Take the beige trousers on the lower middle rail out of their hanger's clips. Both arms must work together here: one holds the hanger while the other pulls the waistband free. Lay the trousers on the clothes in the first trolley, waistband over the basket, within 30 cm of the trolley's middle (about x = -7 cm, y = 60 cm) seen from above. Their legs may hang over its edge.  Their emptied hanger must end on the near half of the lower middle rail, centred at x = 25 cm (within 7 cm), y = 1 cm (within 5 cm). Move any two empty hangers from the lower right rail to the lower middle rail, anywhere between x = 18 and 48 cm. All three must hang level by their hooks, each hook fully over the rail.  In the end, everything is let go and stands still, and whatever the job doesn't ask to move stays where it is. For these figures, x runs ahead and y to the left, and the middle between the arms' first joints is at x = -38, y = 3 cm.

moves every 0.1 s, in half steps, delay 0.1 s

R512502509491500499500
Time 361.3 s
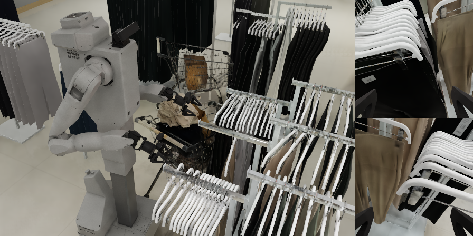C534 R487785578588535468477473407089e335790618 L530784690588534467456529415089e389791758

R520504520485498499500 L505502507
R542508538472494499488 L505504507
R556504542461494497488 L503502503
R567506550454494497483
R568506548452494498491
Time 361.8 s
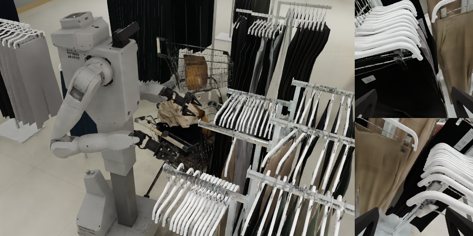C534 R494787585589527463479453415075e340791613 L530784690588534467456529415089e389791758

R573506544452494496486
R575502537450494497491
R582500528449496501488
R590498525450496503493
R602494506451498507492
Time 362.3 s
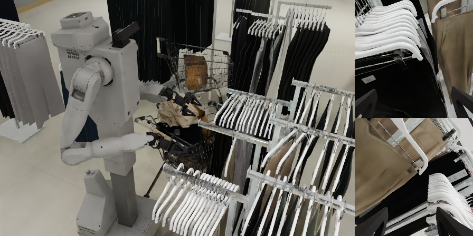C534 R512790596591511460483421441053e355795603 L530784690588534467456529415089e389791758

R612492498451498511500
R621488488448498515493e628506460
R632488484444498516495e636500463
R632488484446498515493e635494468
R631486486447498513500e633488469
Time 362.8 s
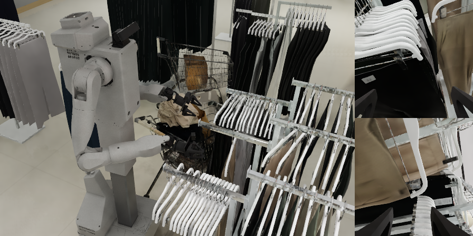C534 R534791594591504459493404475042e378797593 L530784690588534467456529415089e389791758

R607486491457500509500e609488484
R586486492467500508500e586492496
R547488500484500504500
R514492510
R501502515
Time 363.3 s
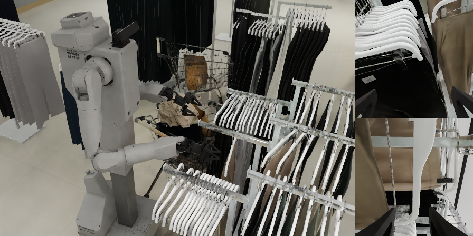C534 R552789590591499458500400501039e397795589 L530784690588534467456529415089e389791758

R498502513
R500502513
R500502511
R500502506
hold
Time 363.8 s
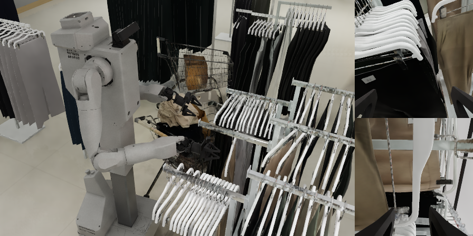C534 R552789591591499459499400501039e397795590 L530784690588534467456529415089e389791758

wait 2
R515496495
R530494489
R550488484e541500525
R563478479e554498531
R556480484
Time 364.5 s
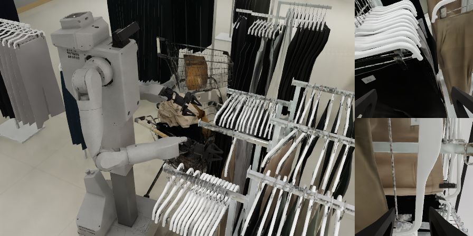C534 R558789590591500459501400501039e401795592 L530784690588534467456529415089e389791758

R545486490
R535490485499500498493
R532494484500502500493
R521492488502502499463e520498514
R512490493501500497467e511500513
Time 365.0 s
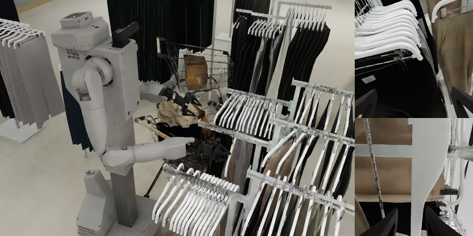C534 R567788587591500458501400501025e409794595 L530784690588534467456529415089e389791758

R504496499502500499481
R502496499499500498487
R502498499500500500487
R502498499500500500487
R502496499
hold
R498486501 L505512483494506500500
R496474501500496500490 L509526465487510500500
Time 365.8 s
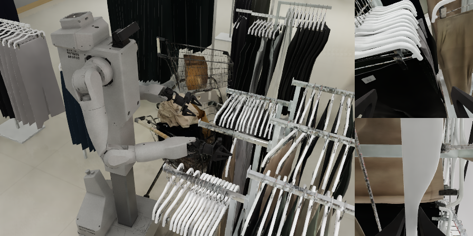C534 R568787586591500458500400500013e410794596 L530784690588534466456529415089e390791757

R490478508500484500490 L517546441480518499492
R485478516499472496490 L520554425474522499492
R478478521496460495490 L521560418472524499490
R473478525495456493490 L525558423474522499495
R473476525497458492490 L526556420474522499492
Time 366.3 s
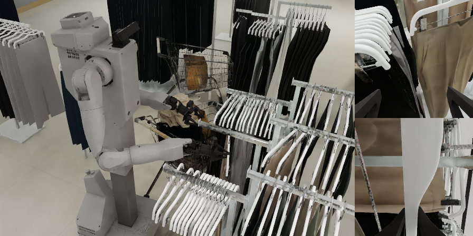C534 R564787590597504477503400498013e404793589 L534796674581525446442514420077e394794754

R473480520498462494490 L526556420472522499495
R486486514498472494490 L523546434477518500494
R496494506498480494490 L518536449483514500500
R502492499499492496490 L511516472491508499500
R503492497 L505502490
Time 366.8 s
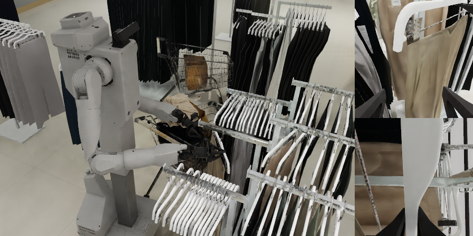C534 R560787594600501503501400500013e398791579 L538808659571514431430500429068e403797747

R503490497 L501494497
R503490497
R503490497
R502490499
R502490499
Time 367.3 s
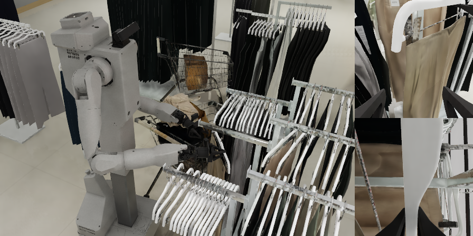C534 R561787594600502503502400500013e398791579 L539808658570513430429500429068e404798747

R502490499
R503492501
R501492502
R500494500
R500496500
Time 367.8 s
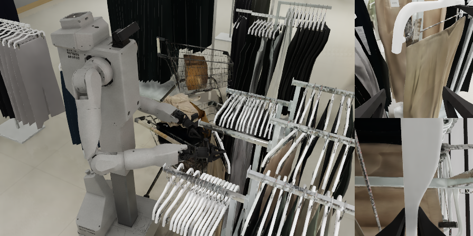C534 R561787594600502503502400500013e398790579 L539808658570513430429500429068e404798747

R500496500
R500496500
R500496500
hold
hold
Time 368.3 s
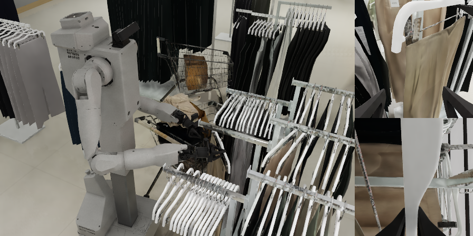C534 R561787594600502503501400500013e398790579 L539808658570513430429500429068e404798747

hold
hold
hold
hold
hold
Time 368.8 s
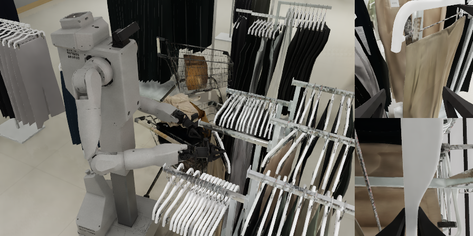C534 R561787594600501503501400500013e398790579 L539808658570513430429500429068e404798747

hold
hold
hold
hold
hold
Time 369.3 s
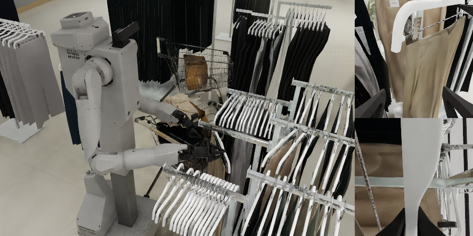C534 R561787594600501503501400500013e398790579 L539808658570513430429500429068e404798747

hold
hold
hold
hold
hold
hold
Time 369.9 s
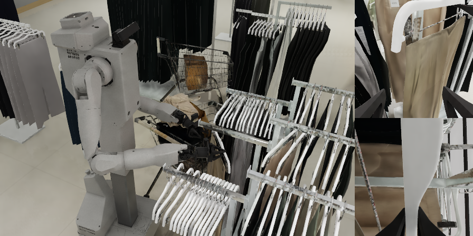C534 R561787594600501503501400500013e398790579 L539808658570513430429500429068e404798747

hold
hold
hold
hold
hold
hold
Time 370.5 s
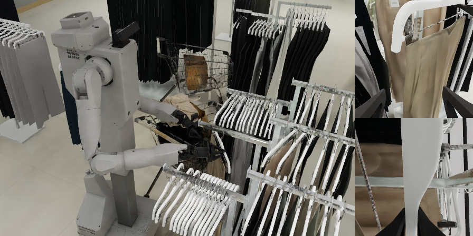C534 R561787594600501503501400500013e398790579 L539808658570513430429500429068e405798746

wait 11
L514502484500504500500
L525504470497506499500
L544500450497510497500
L555502442496512495500
L549500448497510497494
L543498461499506498494
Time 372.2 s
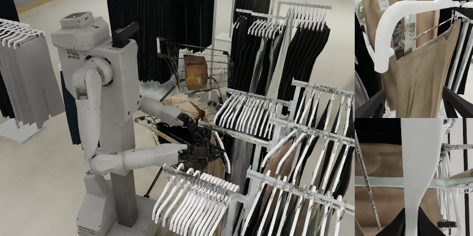C534 R561787594600501503501400500013e398790579 L546808648565510424424500435067e414799742

L531502468500504500491
L524504468500504500494
L515508482500500500460
L506504494500500500460
L499502498500500500460
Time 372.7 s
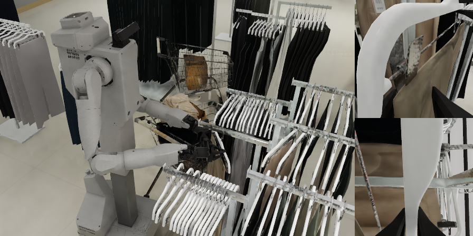C534 R561787594600501503501400501013e398790579 L552808642563508422422499437035e423800737

L498504494500500500473
R500504506 L503504503503498501474
R499502504 L504504505503496501475
R499502504 L503504503503496501475
R499502504 L503514509505498502490
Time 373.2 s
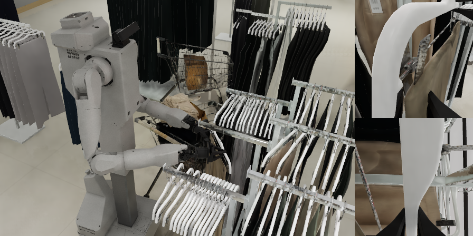C534 R561786593600501503501400501013e398790578 L551808641561508421421499439026e423800737

R499502504 L502522516506498506490
R499502504 L502528523509498507490
R499502504 L498536524512498509490
L498540529513496508490
L494544536514494510490
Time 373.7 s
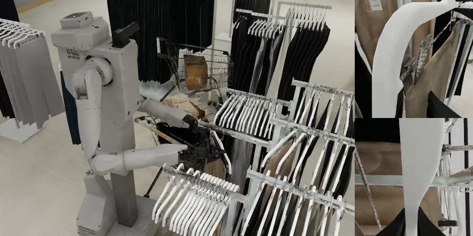C534 R561787593600502503502400500013e398790578 L551809642561511421421499439026e422800738

R500496500 L492546543514488510490
R499496498 L492550550514484510490
R500496494 L497550544512486509490
R502508493 L501526532505494502483
R499520492 L493488492497508499492
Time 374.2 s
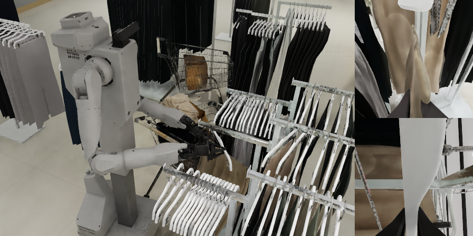C534 R561784595600499504499400500013e398790579 L550822653568525432429500429009e417800740

R498516494 L501458478494508494492
R499512496 L505460485493504492492
R499508498 L503470490494504494492
R499504498 L500484494
L499496496
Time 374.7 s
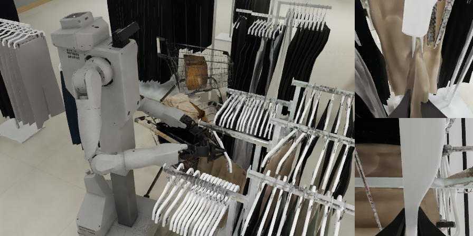C534 R561786594600501503501400500013e398790579 L549819651567522429427500432009e417800741

hold
hold
hold
hold
hold
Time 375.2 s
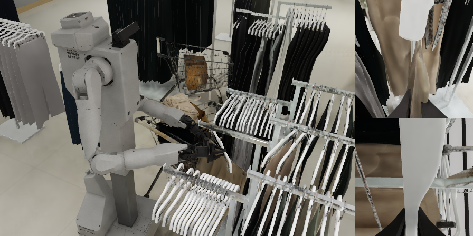C534 R561786594600501503501400500013e398790579 L549819650566522428427500432009e417800741

hold
hold
hold
hold
hold
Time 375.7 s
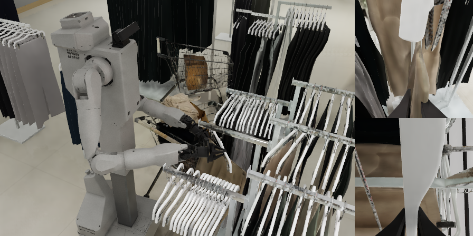C534 R561786594600501503501400500013e398790579 L549819650566522428427500432009e417800741

hold
hold
hold
hold
hold
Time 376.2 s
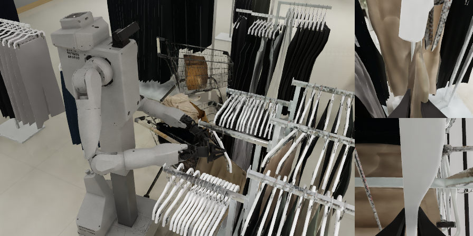C534 R561786594600501503501400500013e398790579 L549819650566522428427500432009e417800741

hold
hold
hold
hold
hold
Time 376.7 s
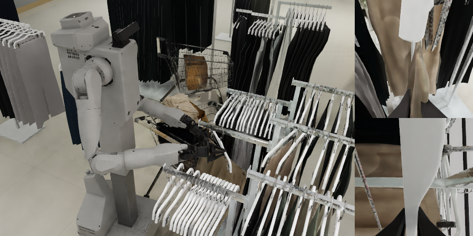C534 R561786594600501503501400500013e398790579 L549819650566522428427500432009e417800741

hold
hold
hold
hold
hold
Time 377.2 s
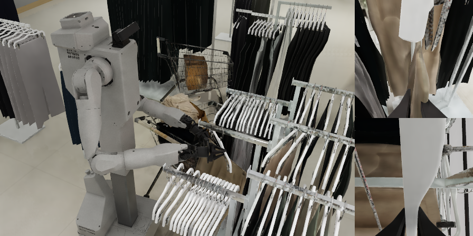C534 R561786594600501503501400500013e398790579 L549819650566522428427500432009e417800741

hold
hold
hold
hold
hold
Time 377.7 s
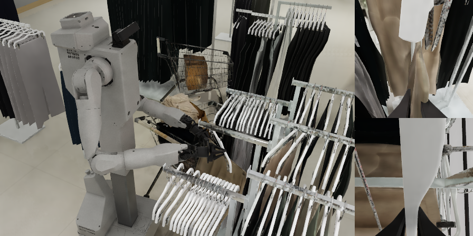C534 R561786594600501503501400500013e398790579 L549819650566522428427500432009e417800741

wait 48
R497500497500506500490 L483498489500498500492
R494498496500514500490 L466496476497496499492
R489494493500526500490 L447496464497492499492
R484494497502534499490 L434500452496492499492
R477496502504540499490 L428498449496492499492
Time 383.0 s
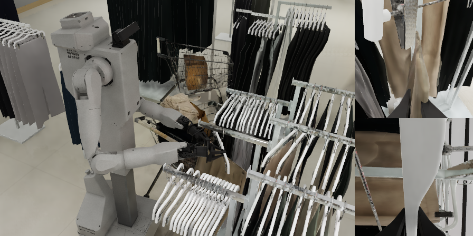C534 R560785591600501490501400502013e398792582 L544817646570520431429501429008e412800738

R475498507504544499490 L430498455496492499492
R474500510502544499490 L430498466497492499492
R474500510502544499490 L431492470497490497493
R479500512502534499490 L423488487497492499492
R484500510504528499490e506518593 L415490501
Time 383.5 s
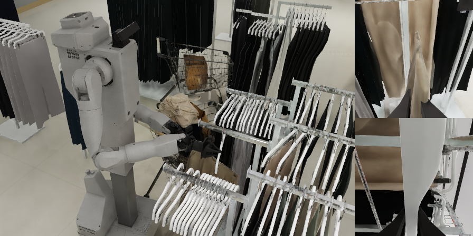C534 R554785590590500456501400502013e398796594 L529816637574517435434500425008e399799733

R489510506502520499490e500518600 L413490525503498501492
R488524509504520499490e498516605 L416492543
R492524520504510501522 L417492553503498503492
R497516514503502503522 L418492555
R498500501500500500519e494504549 L417490553505500502492
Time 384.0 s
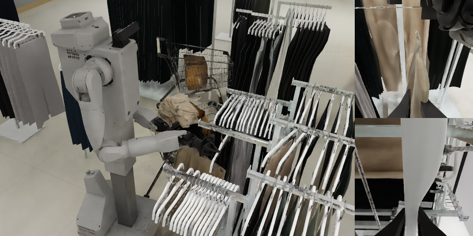C534 R551787593581500442500400500022e399799614 L508811643575518436436498424008e379792741

R498498490e495504557 L419486553505500502493
R478508504504494501500 L423482558
R462512535505484502500 L426480559503498503492
R426506512501476502500e402508493 L435466566499500504492
R399510486497476503500e374504469 L443454572498500505493e456436584
